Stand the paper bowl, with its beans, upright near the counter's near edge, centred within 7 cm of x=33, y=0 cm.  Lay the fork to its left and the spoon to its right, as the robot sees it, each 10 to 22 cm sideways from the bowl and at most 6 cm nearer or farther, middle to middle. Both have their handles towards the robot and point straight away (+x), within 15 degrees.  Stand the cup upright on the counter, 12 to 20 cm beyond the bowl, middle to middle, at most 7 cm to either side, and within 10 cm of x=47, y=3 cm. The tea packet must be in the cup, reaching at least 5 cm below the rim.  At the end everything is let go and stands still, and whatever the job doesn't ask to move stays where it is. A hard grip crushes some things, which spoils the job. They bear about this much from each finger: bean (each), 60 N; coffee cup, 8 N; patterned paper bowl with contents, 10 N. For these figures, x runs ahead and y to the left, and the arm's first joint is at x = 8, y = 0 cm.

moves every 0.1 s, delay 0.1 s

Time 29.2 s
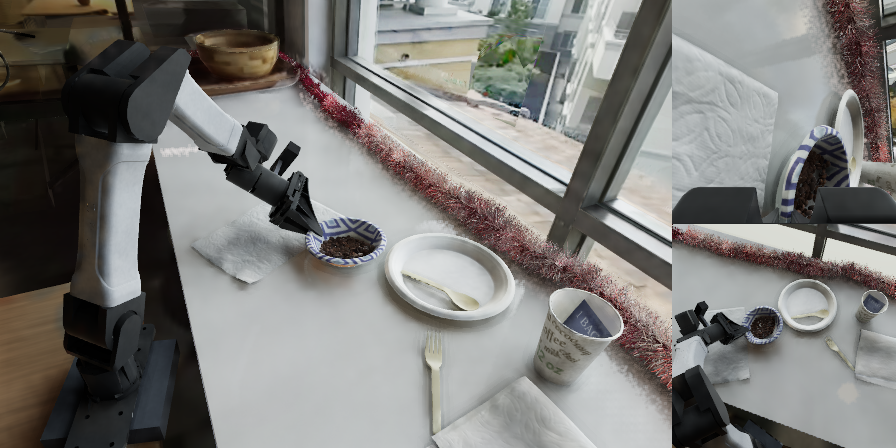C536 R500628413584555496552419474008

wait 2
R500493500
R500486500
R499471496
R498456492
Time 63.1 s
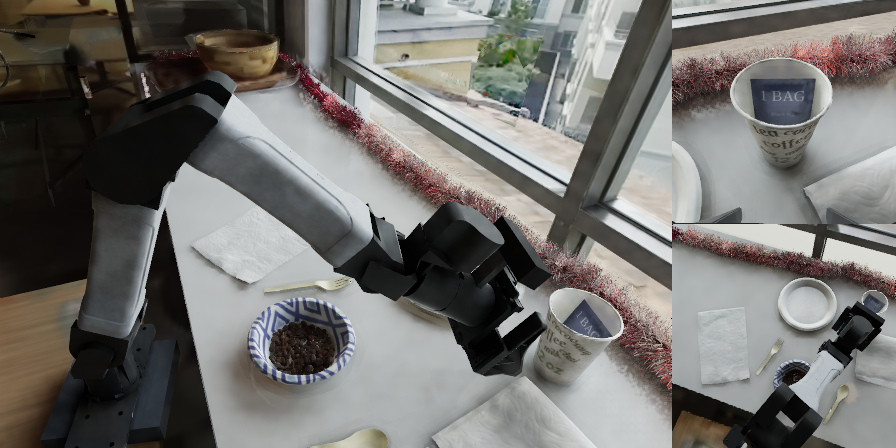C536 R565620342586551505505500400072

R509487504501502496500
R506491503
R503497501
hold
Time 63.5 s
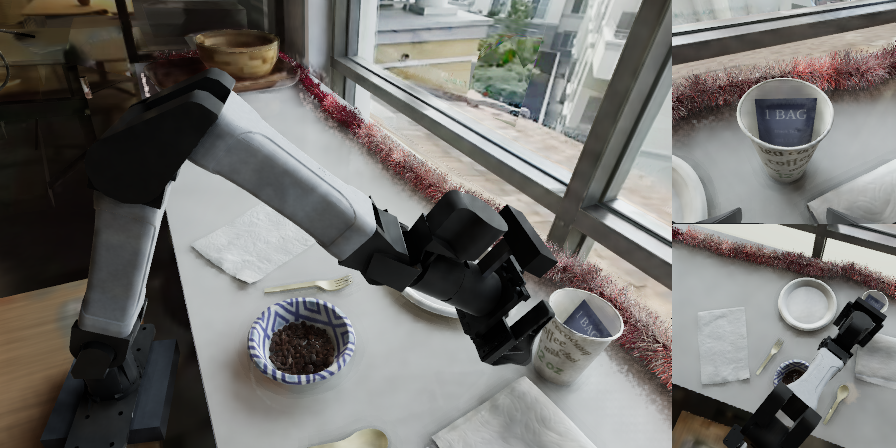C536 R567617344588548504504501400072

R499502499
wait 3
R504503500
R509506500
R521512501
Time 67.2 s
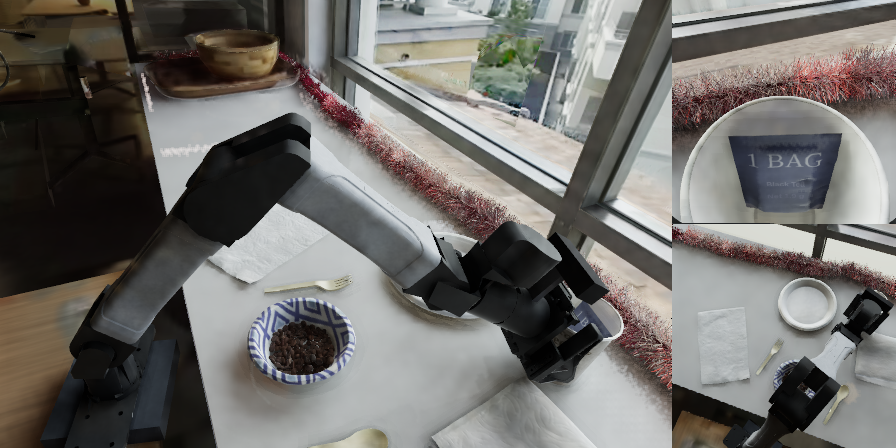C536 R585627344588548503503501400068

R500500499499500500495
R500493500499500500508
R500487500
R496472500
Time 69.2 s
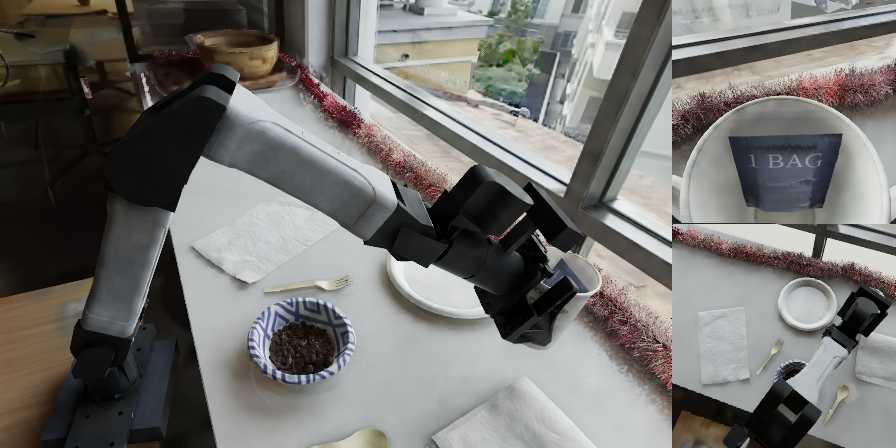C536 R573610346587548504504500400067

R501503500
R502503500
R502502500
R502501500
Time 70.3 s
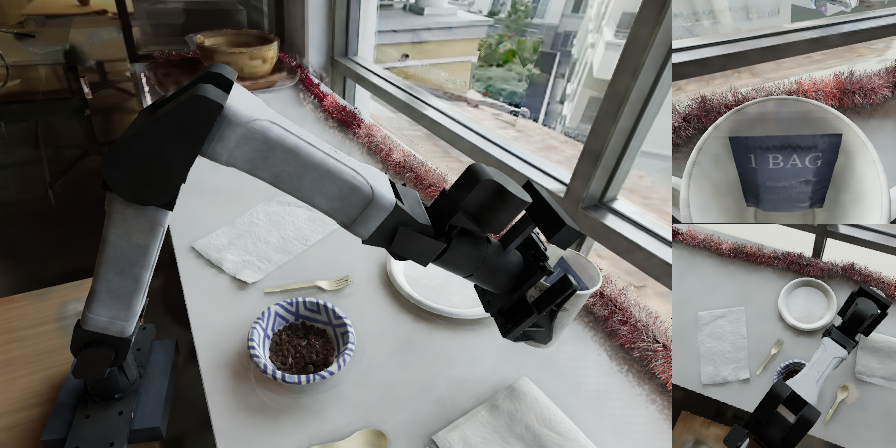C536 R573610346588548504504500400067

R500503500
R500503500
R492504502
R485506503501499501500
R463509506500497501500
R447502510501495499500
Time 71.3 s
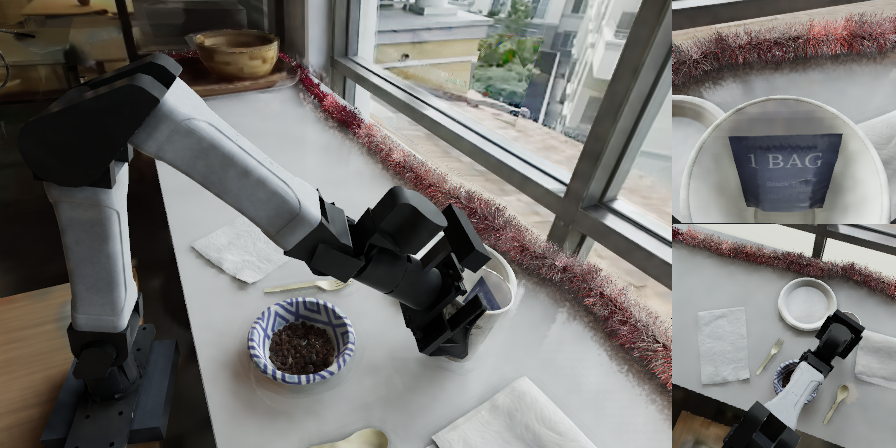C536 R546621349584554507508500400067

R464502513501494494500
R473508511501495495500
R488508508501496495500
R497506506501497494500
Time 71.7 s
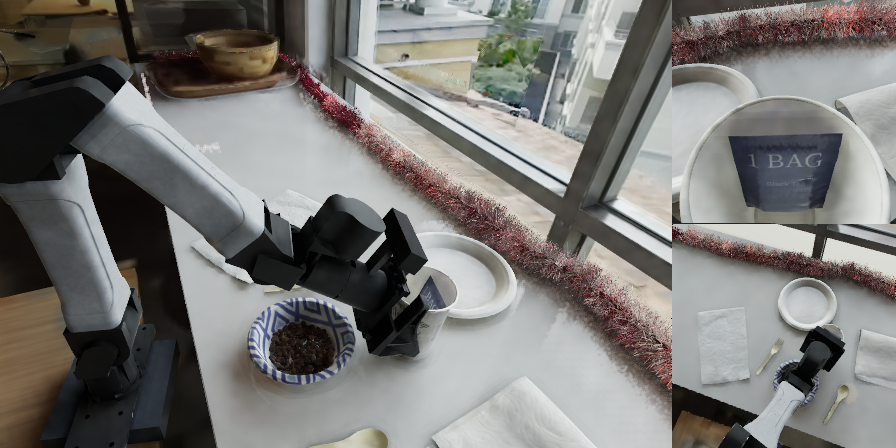C536 R532627352584553511513500401067

R504499505502498494500
R504501505501498496500
R503502505501498498500
R502502505
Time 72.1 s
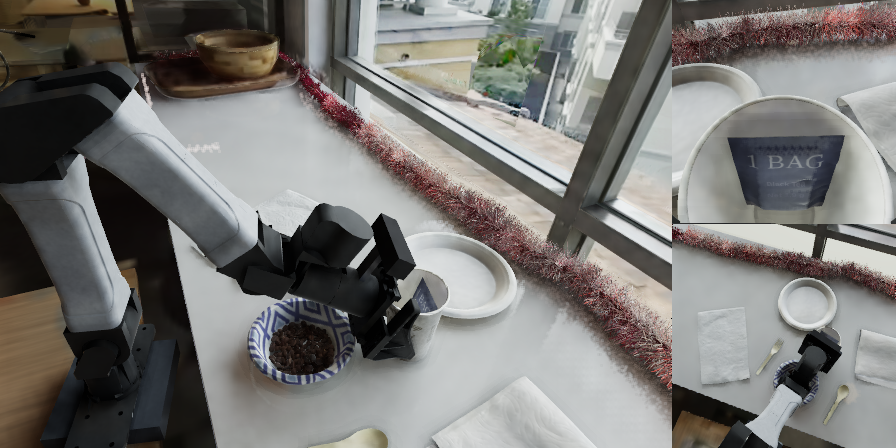C536 R532627353587549511513500401067

R500502505500498500514
R500503504500498500507
R499503504500498500505
R499504503
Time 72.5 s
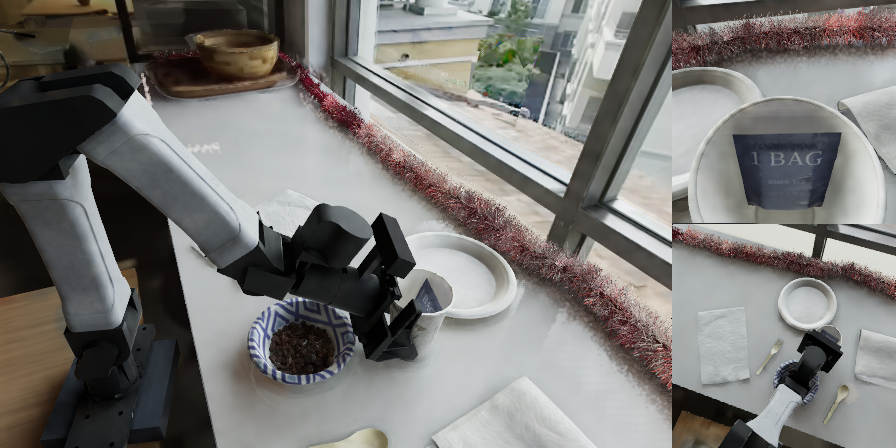C536 R533626353587547511513500401075

R498504503
R499503503
R499502502
hold
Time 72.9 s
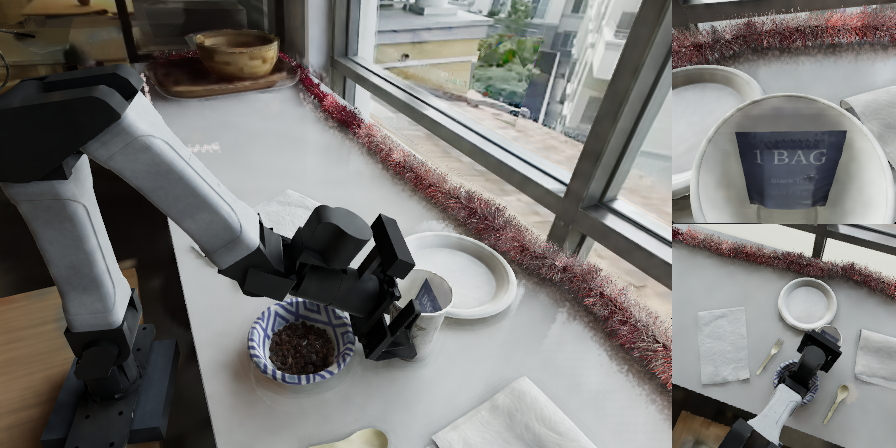C536 R533627354587548512514500401073

hold
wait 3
R496498499
R492496498
R483489497
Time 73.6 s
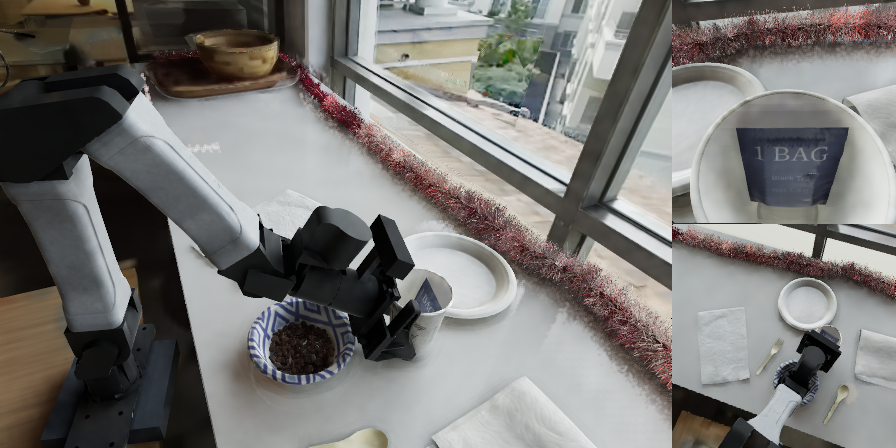C536 R532628354586549513514500401073

R475479496
R469467494
R466464494
R463463493
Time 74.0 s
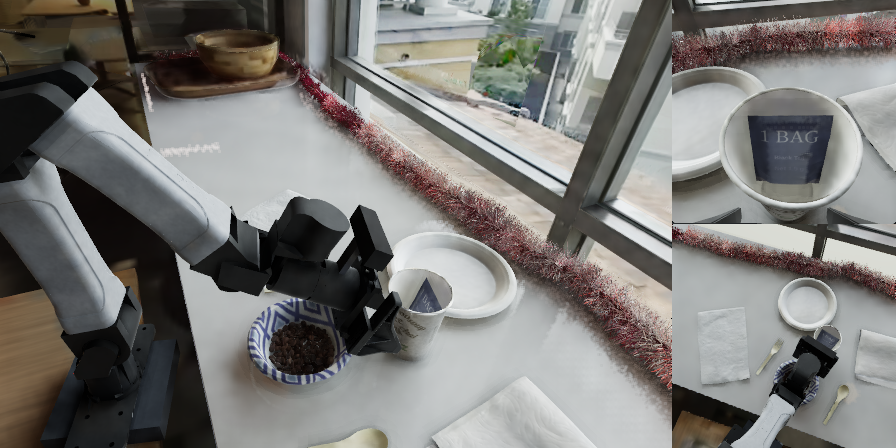C536 R526621353588545513515500401073

R461465493500500506500
R463466493499500508500
R470462494499500508500
R479465495499501507500
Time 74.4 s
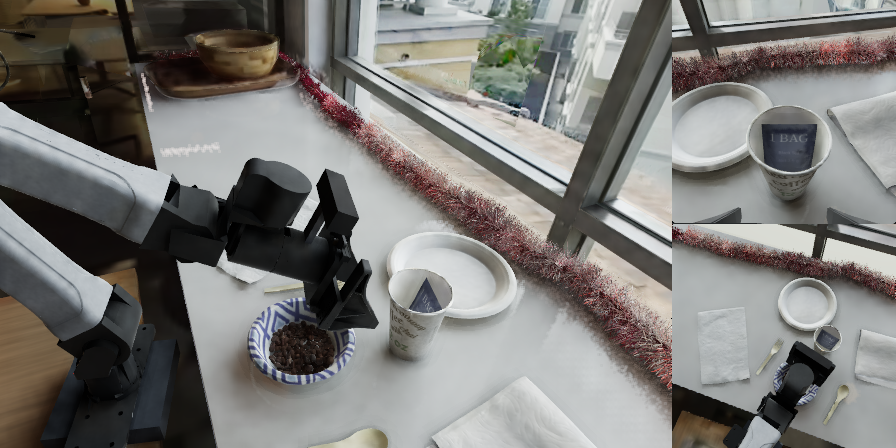C536 R517608352589544514515500401073

R484472495499501505500
R486487496499501506500
R488495496499501505500
R491494496500501504500
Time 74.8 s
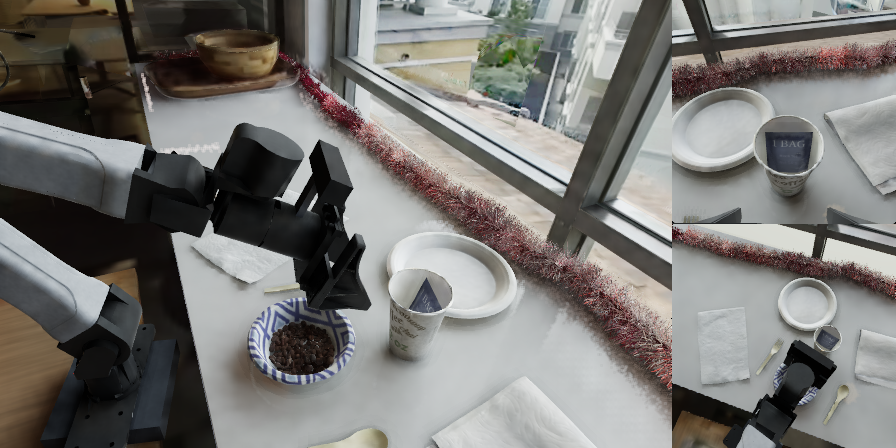C536 R514602351587546514515500401073

R494490497
R496487497
R498486497
R499486497
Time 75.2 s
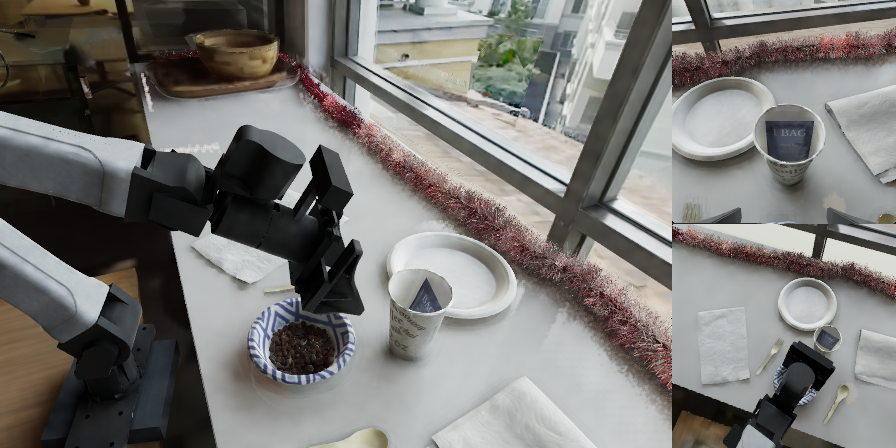C536 R512602351586549514516500401073

R499491498
R498497499
R499502499
R499502499
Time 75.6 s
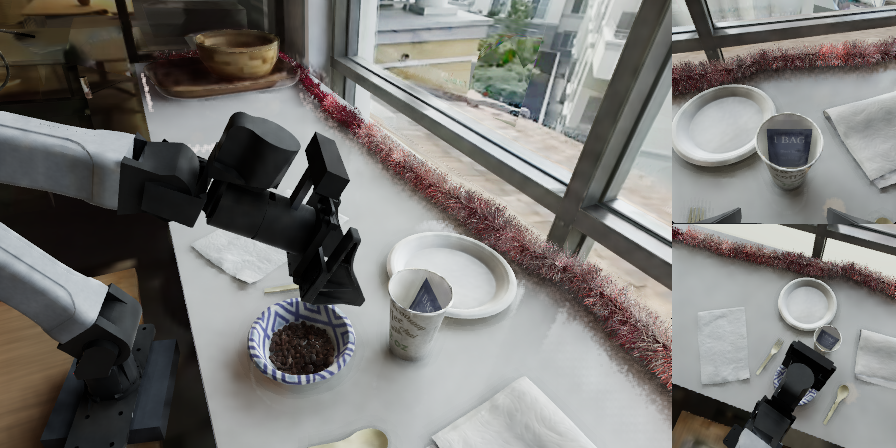C536 R512599351586548514516501401073

hold
hold
hold
hold
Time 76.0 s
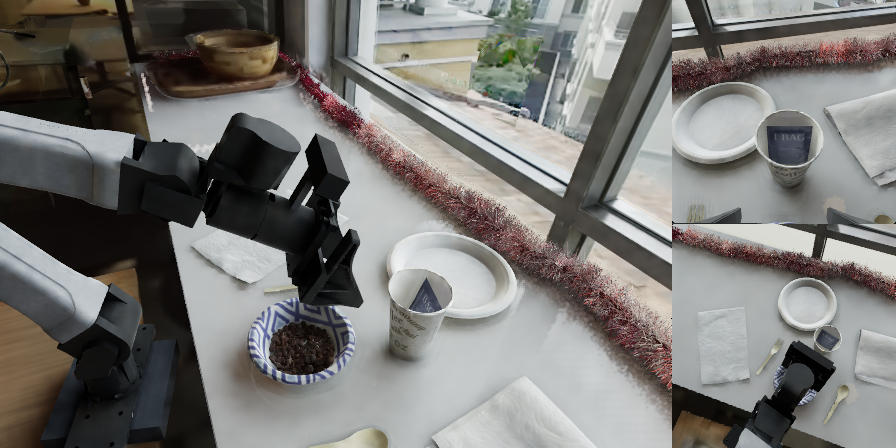C536 R512600351586549514516501401073

hold
hold
hold
hold
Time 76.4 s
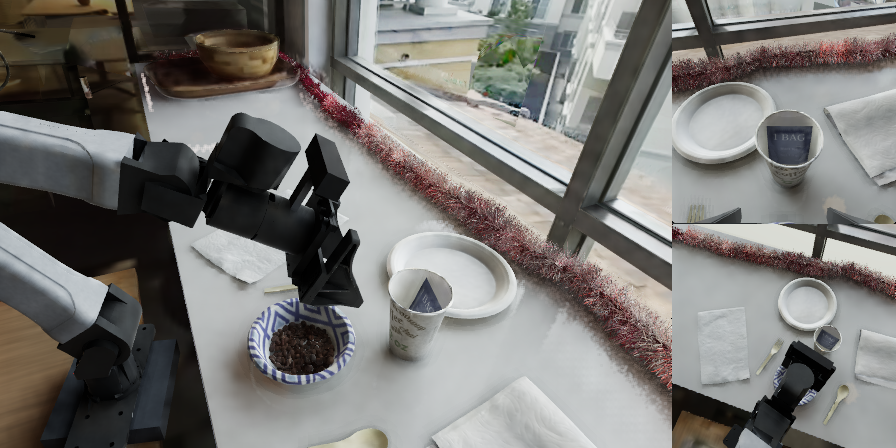C536 R512600351586549514516501401073

hold
hold
hold
hold
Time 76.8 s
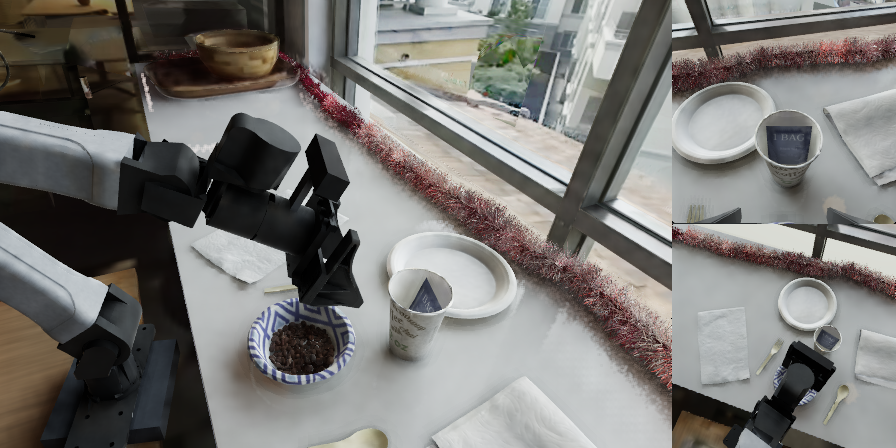C536 R512600351586549514515501401073

hold
hold
hold
hold
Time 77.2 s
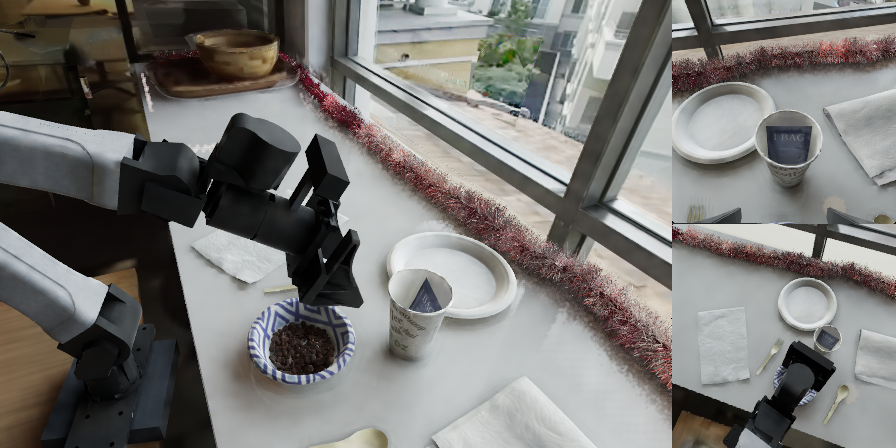C536 R512600351586549514515501401073

done
